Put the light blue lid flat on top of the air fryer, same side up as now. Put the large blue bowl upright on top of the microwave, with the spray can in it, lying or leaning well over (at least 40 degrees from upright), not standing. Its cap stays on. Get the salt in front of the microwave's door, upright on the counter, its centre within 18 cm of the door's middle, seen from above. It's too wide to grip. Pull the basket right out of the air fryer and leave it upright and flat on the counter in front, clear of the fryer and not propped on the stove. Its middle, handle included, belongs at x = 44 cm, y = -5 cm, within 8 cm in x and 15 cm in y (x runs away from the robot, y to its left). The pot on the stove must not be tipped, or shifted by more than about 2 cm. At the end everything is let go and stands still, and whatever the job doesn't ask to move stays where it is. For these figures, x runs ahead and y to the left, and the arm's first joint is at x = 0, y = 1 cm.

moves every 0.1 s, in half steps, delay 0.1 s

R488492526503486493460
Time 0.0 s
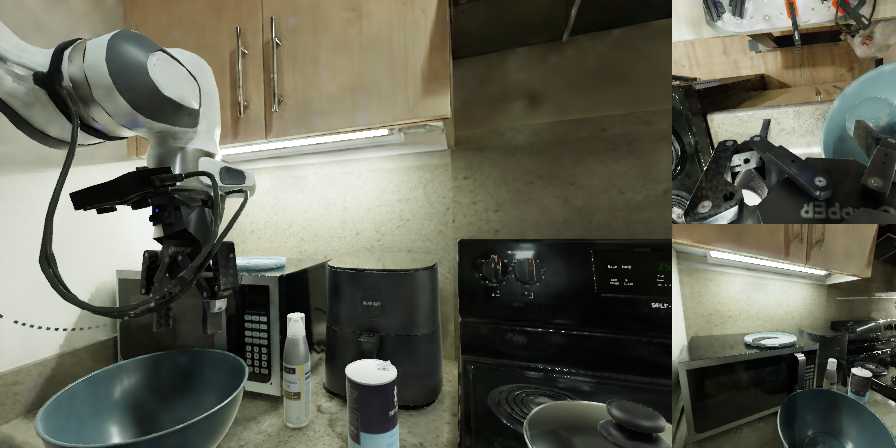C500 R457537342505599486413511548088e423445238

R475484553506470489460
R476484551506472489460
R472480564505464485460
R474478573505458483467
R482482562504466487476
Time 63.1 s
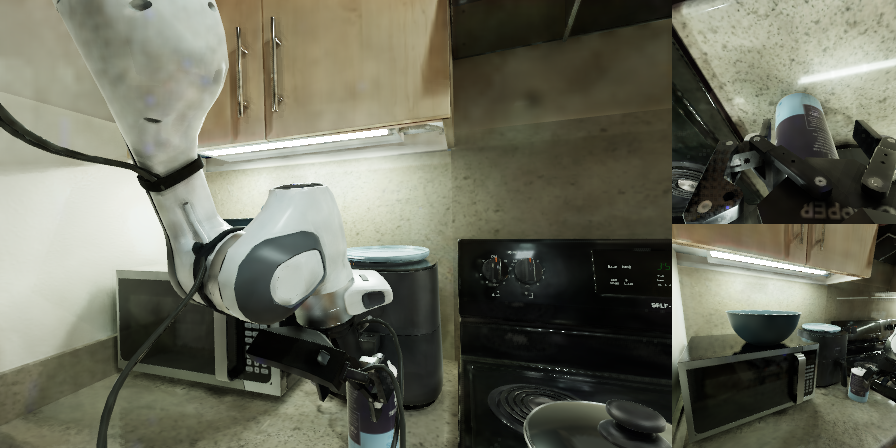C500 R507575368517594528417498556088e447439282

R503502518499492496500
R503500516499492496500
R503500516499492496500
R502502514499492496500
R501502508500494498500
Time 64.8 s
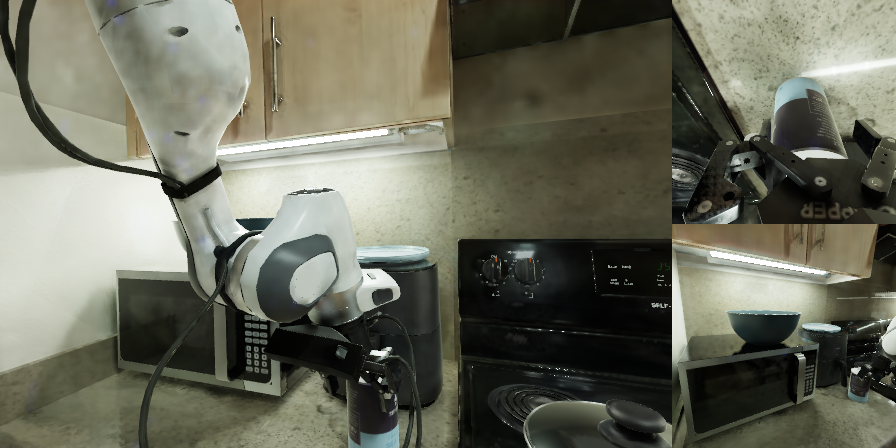C500 R511575374518594529415500553088e450440287

R517508528
R514506524
R512504520
R509504519
R507504515
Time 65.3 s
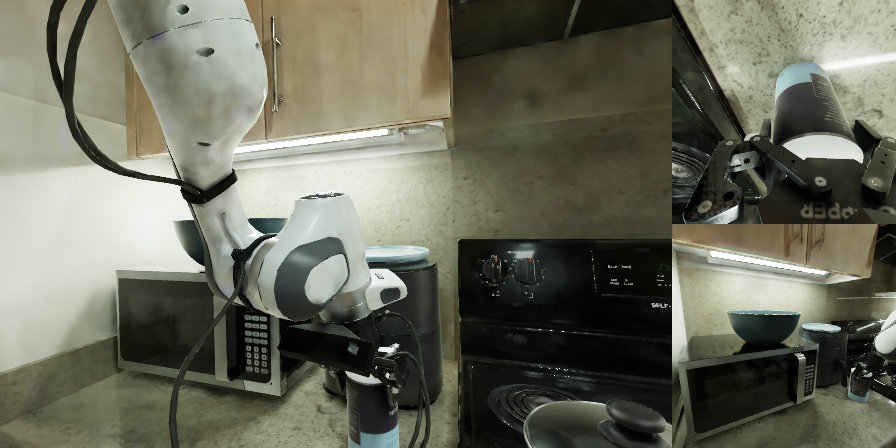C500 R514576379519594530415500552088e453442292

R503504508
R500504502
R498500498497502505478
R498498498497502505478
R497498496497502505480
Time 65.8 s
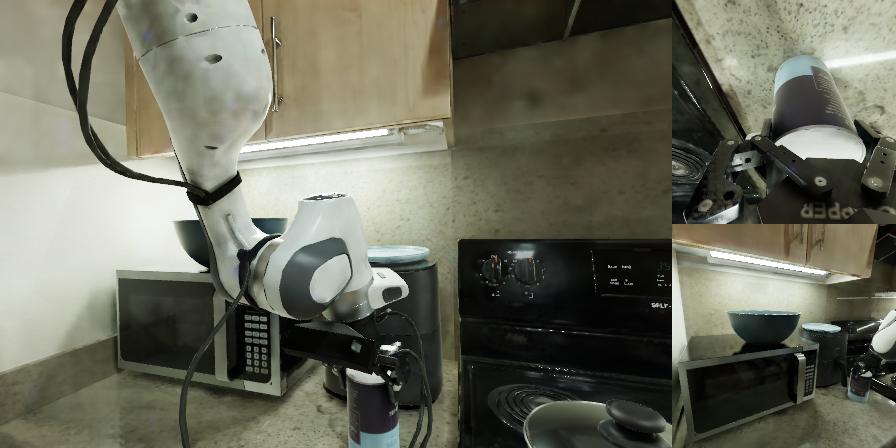C500 R515576381519593530415501552086e454442293

R497498496497502505480
R497498496497502505480
R497498496
R497498496
R497498496
R497498496
R497498496
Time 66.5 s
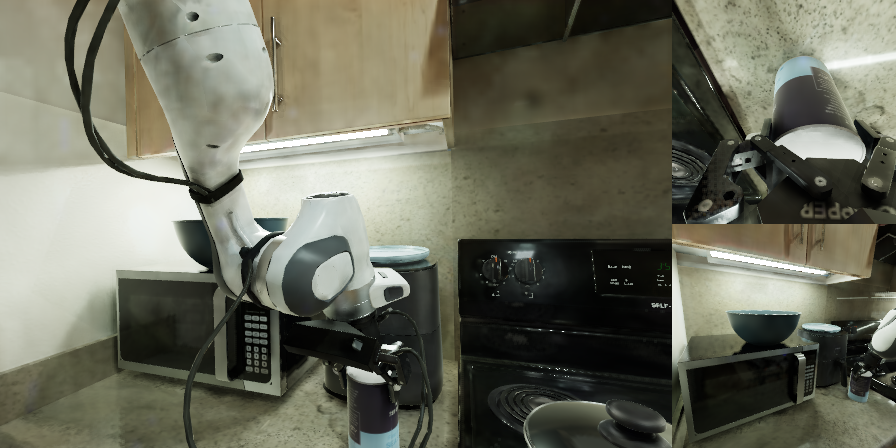C500 R515576381518594529415500553086e454442293

R497498496
R497498496
R497498496
R497498496
R497498496
R481482493
R466464490500498500490
R437464489502492498490
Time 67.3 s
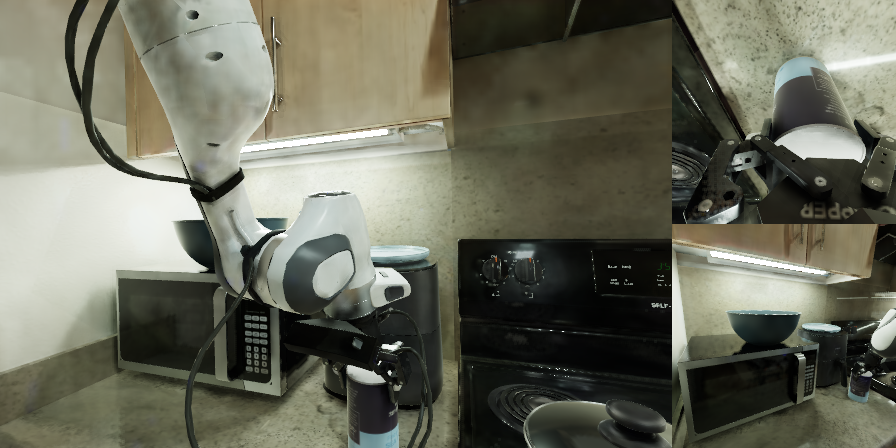C500 R515576381517595528415499553086e453442293

R415464492504486497490
R414468497505484495490
R410470508505484495490
R412470517507482495490
R417472523507482495490
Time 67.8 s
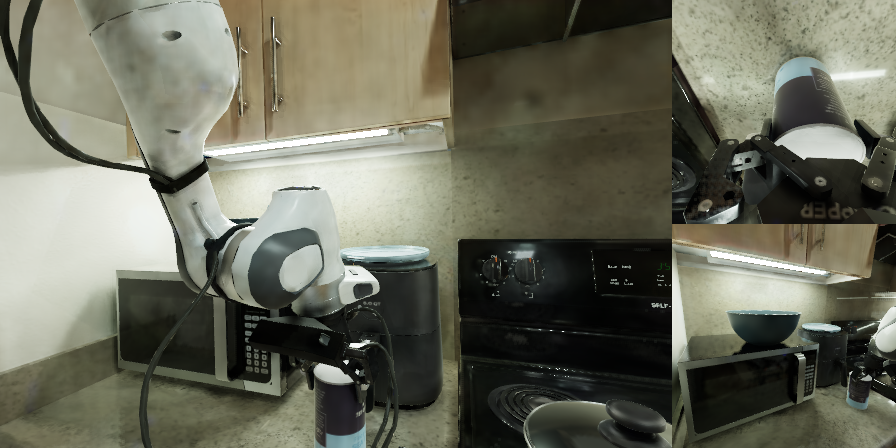C500 R500575379513595527411499545086e448440288

R416472529507482495490
R416472533509482494490
R419472534509484494490
R417472537509484494490
R413472537509484494490
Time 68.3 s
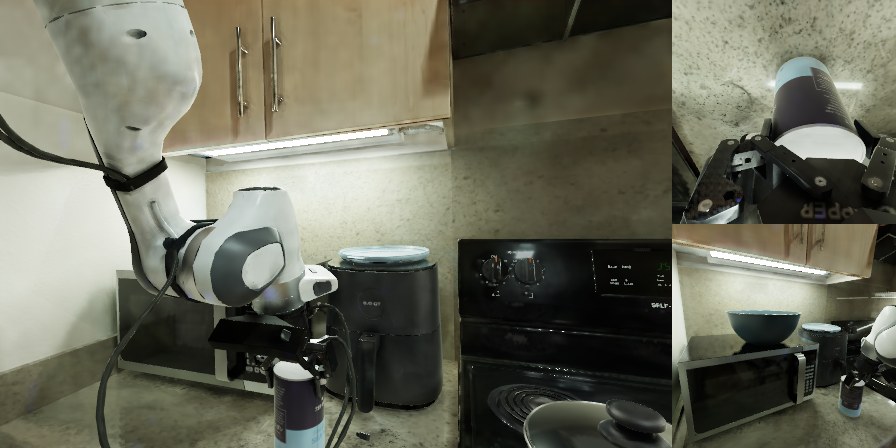C500 R483575382509596528406499533086e444439286

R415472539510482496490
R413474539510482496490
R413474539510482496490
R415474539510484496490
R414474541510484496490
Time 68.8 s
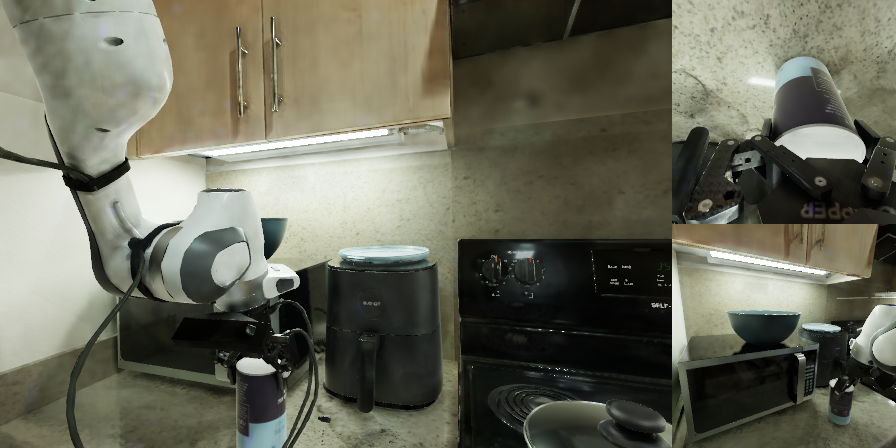C500 R468575387505596529402499521086e442439285

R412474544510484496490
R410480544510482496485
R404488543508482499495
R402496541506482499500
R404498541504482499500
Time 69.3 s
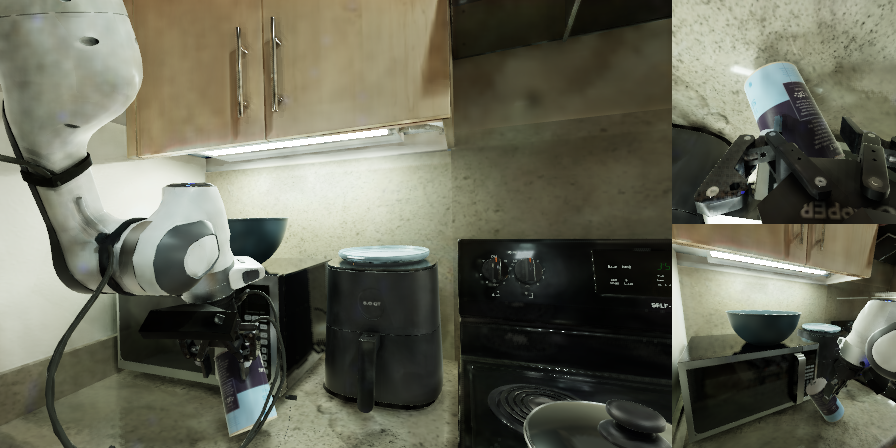C500 R452571392502595532400499509066e438439284

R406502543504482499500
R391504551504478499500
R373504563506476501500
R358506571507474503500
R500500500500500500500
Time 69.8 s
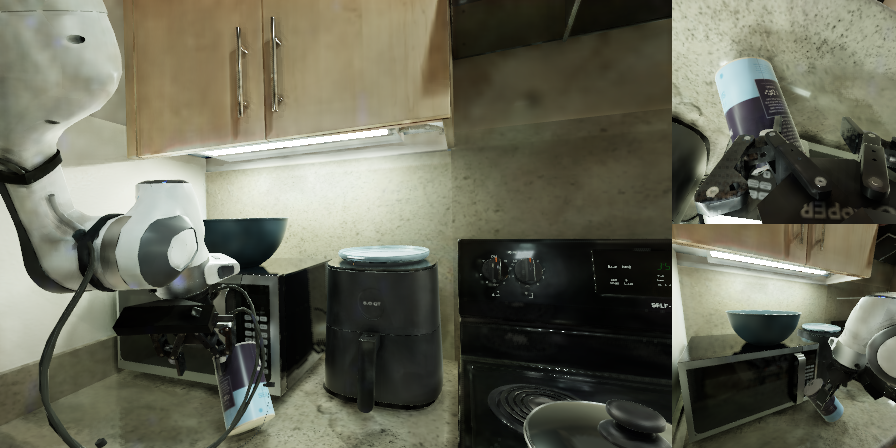C500 R439570393501595531400501499066e437438284

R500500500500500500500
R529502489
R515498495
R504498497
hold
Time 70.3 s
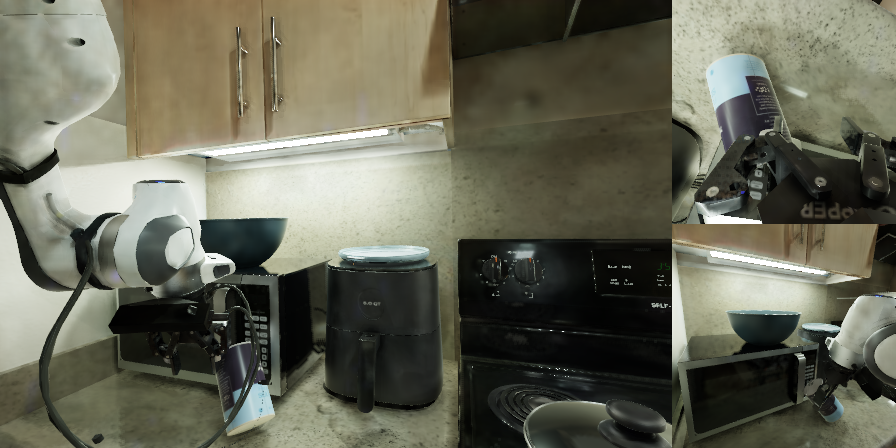C500 R437570393500595530400501498066e436439284

hold
hold
hold
hold
hold
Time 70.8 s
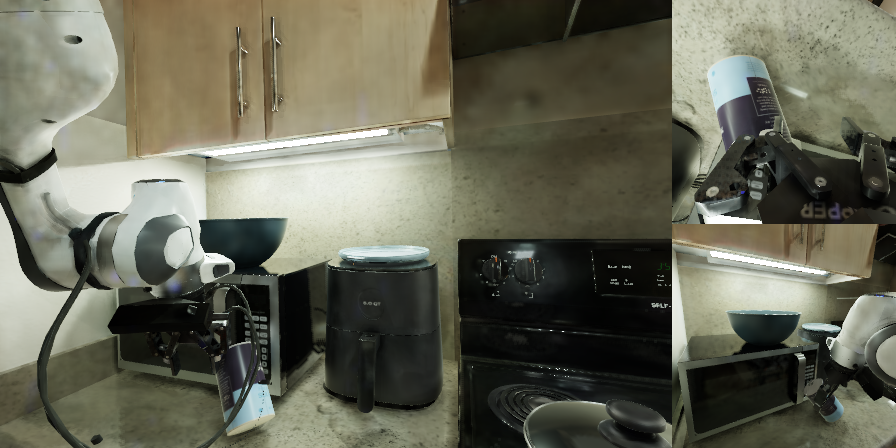C500 R437570393501595530400501498066e436438283

hold
hold
hold
hold
hold
hold
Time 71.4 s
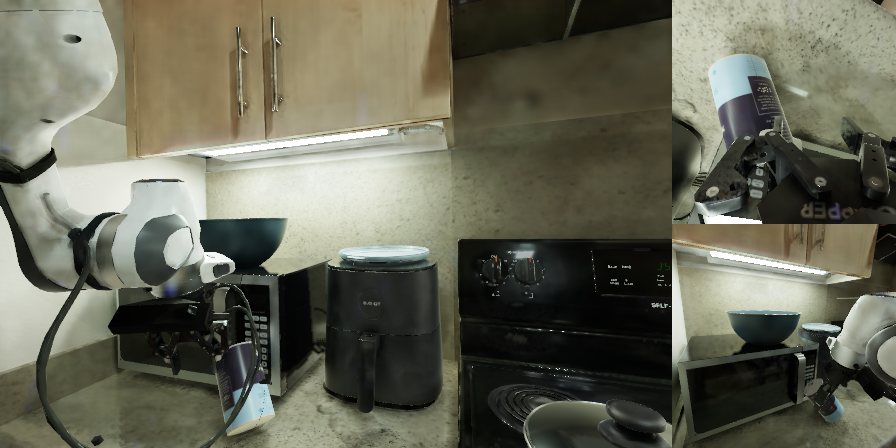C500 R438570393501595531400502498066e436438283

hold
R495502497
R491502493
R491500495
R493500497
R498498498
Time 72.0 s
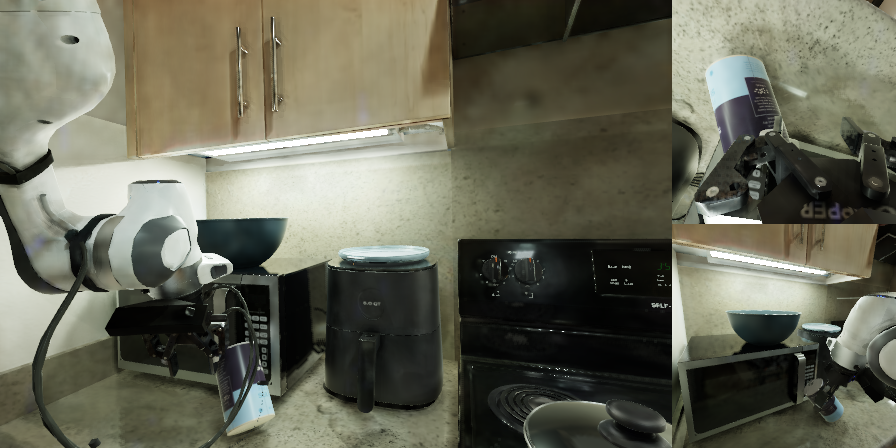C500 R437570392501595531400502497066e436438283

hold
hold
hold
hold
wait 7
R497470496500490500500
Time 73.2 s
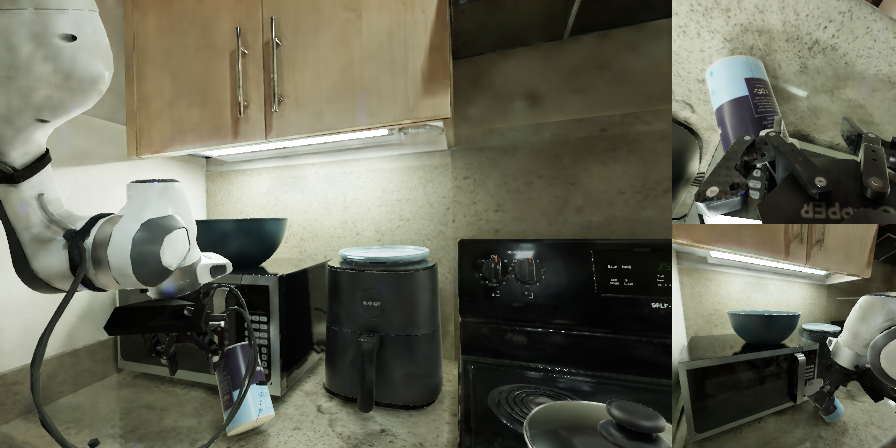C500 R437570392501595531400501498066e436438282

R495440495500478502500
R500416498500464502460
R504404501500456502460
R521420525500452502461
R532442545498450502471
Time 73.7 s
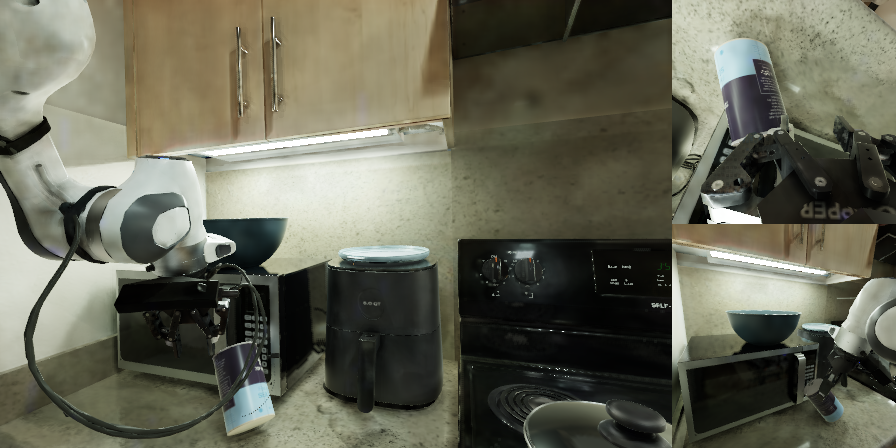C500 R438559393496594533401501484048e435437275

R539474560498454502481
R540496566496458503490
R532512566496464503500
R519518551494474503500
R514518546494478503500
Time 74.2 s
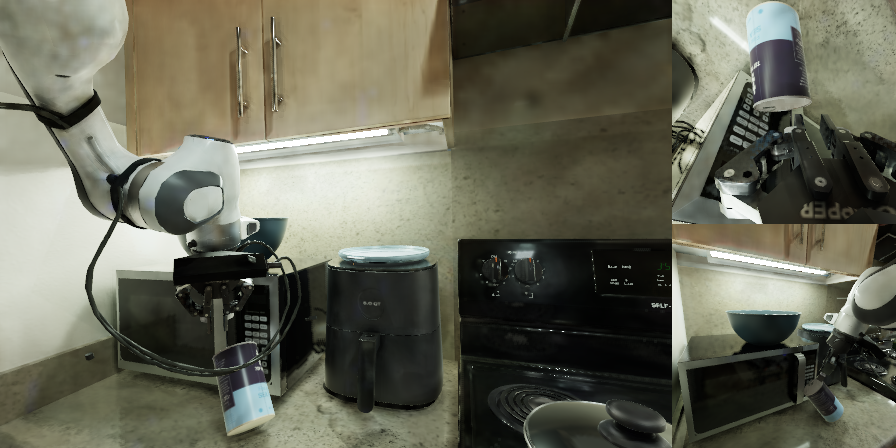C500 R445552400489594533407502463024e438437277

R511516541494480503500
R511512539496480503500
R512510536496482503500
R512510532496484503500
R511512531496484503500
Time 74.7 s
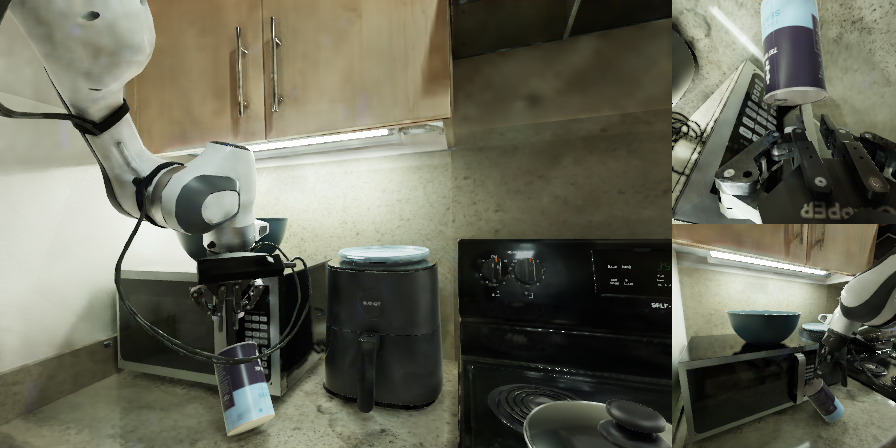C500 R448553405486594531410501456024e440438283

R511512529496484503500
R511512529496484503500
R508512525496488503500
R505510519496490503500
R505510515496492503500
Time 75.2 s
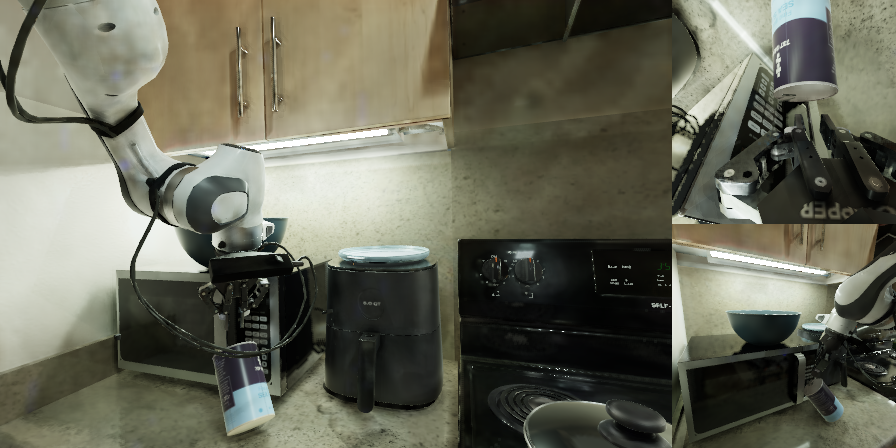C500 R449554408484594531413501452024e440439286

R504510511496492503500
R504510511496492503500
R504510510496492503500
R504508511496494503500
R502508510
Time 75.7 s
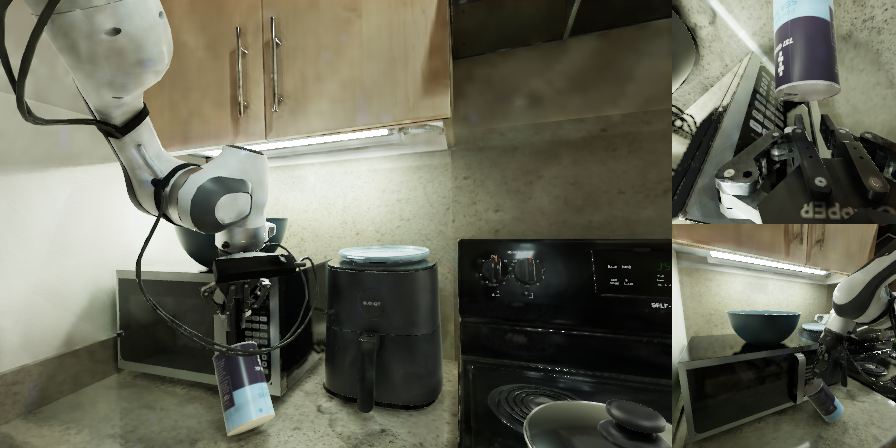C500 R450554409483594530414500449024e441439288

R499504506
hold
hold
R497498496
R497498496
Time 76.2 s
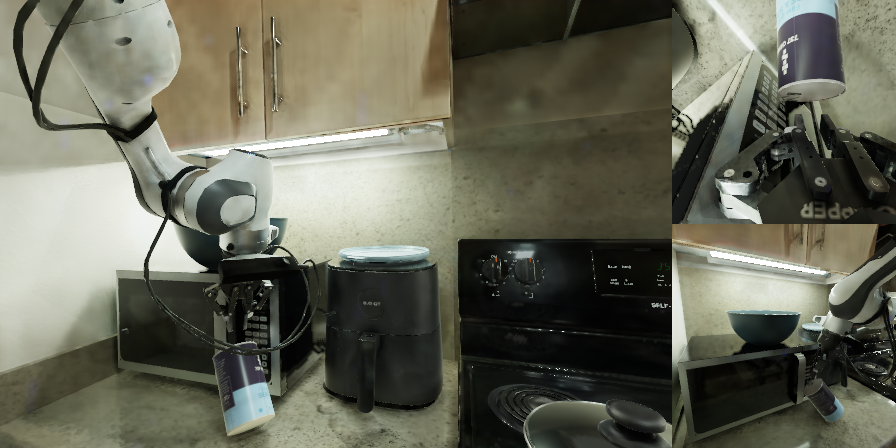C500 R450555411482594528414499448024e441440290

R499498496
R499498496
R501498496
R499498496
R499498496
R499498496
R497512496502498500500
R493524497502496500500
R493538497502494498500
R494548501502492498500
R502544498504494497500
R511538494504496497500
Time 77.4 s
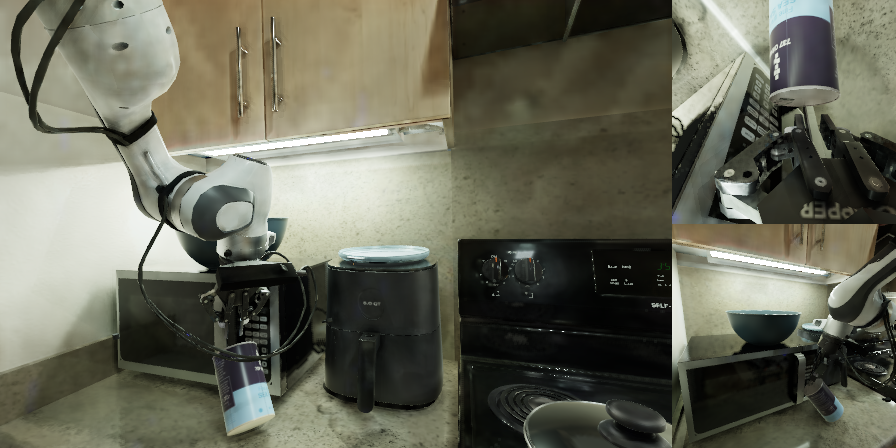C500 R448559409480594527416497446024e441440291

R518524487503498495500
R525512481503498495500
R530502476505500495500
R532496472505500495500
R533492468505500495500
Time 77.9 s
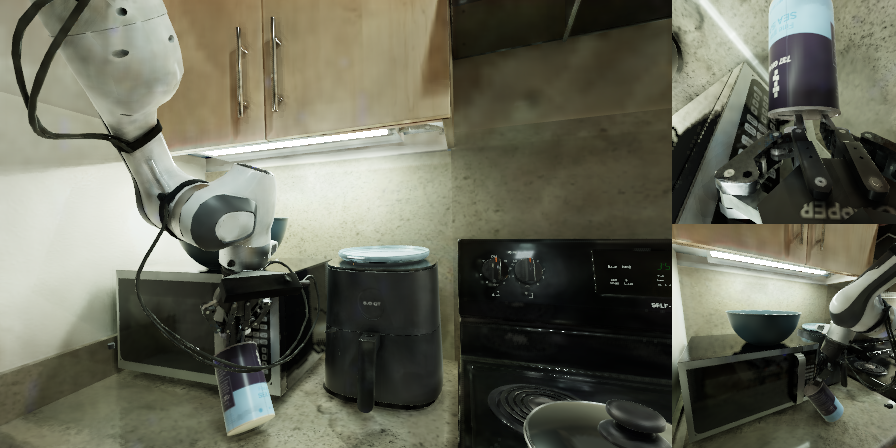C500 R450562406479594526417497444024e442440292

R532492464
R532494462
R534494460
R533482458
R535470453
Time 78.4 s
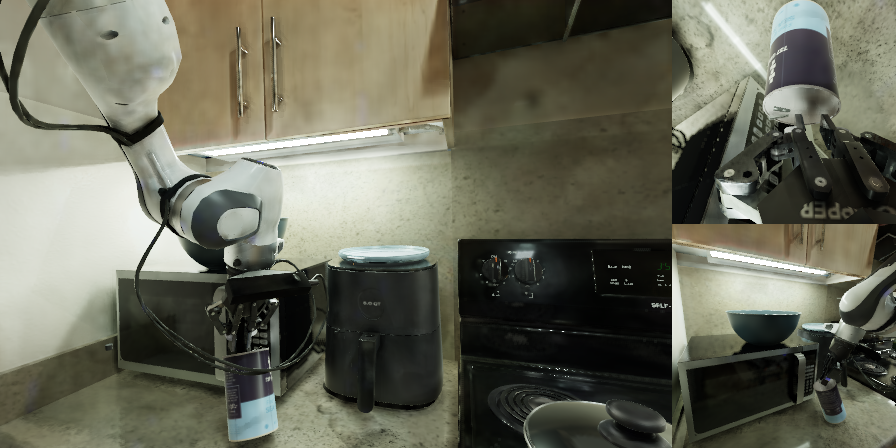C500 R455561400480594527417498444024e442439286

R537454445502500498540
R542442436502500498540
R551452422500498498540
R554466415499498496540
R554482415499498496540
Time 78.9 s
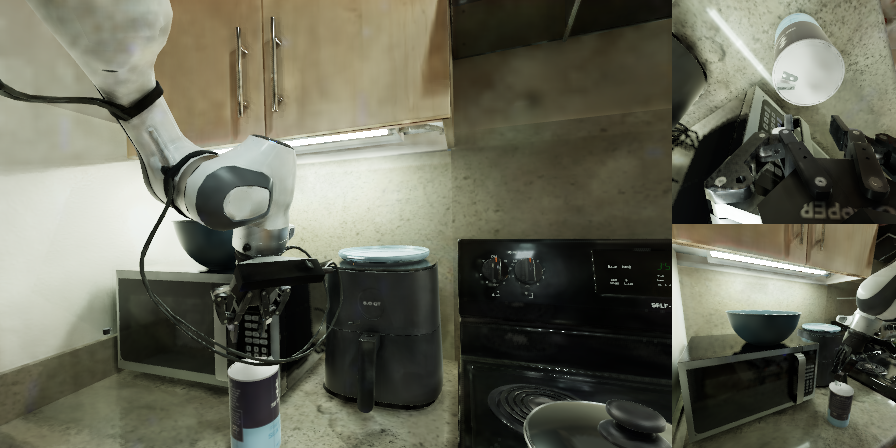C500 R461553392479593529417498445049e441437275

R540494436499498494534
R533498446499498494525
R530500452499498494515
R531500454497498494506
R531500458497498494500
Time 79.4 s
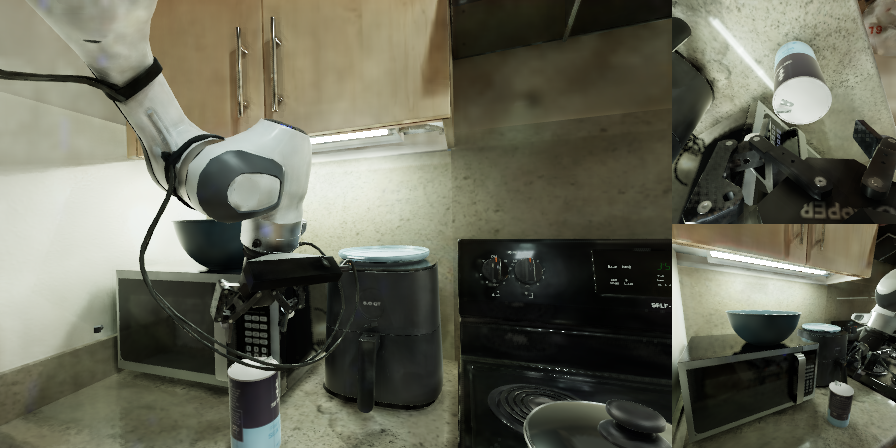C500 R467552382479593529417498445088e440437266

R528498463499498494500
R525498467499498494500
R523498470499498494500
R523498472497498494500
R525498471497498494500
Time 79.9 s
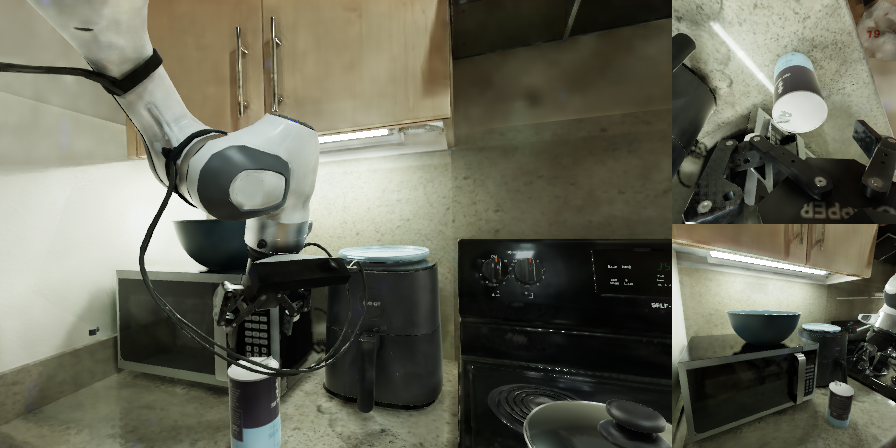C500 R470551378479593529417498445088e440437263

R524498476497498494500
R521500480499498494500
R517500483499498494500
R516500485499498494500
R514500487499498494500
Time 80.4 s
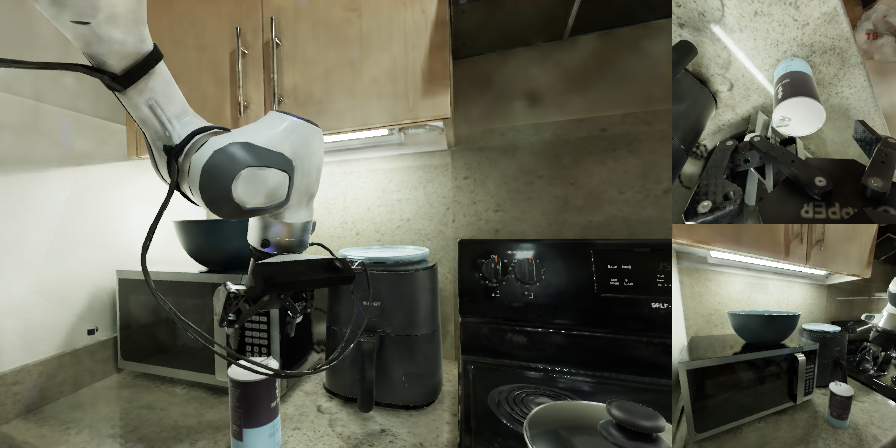C500 R471551376478593529417498445088e440437261

R514500489499498492500
R513500492499498494500
R507500495
hold
hold
